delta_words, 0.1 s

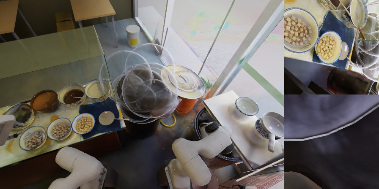R 673 1565 494, -15 96 23, 86 24 -45, 43. L -685 806 300, 58 74 34, 57 -67 49, 76. Camera 1219, 1 83 56, 100 -1 0

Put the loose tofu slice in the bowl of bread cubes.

R left 7 up 2 away 2 cw 11 tipleft 3 open 2 L right 0 tipaway 0 open 2
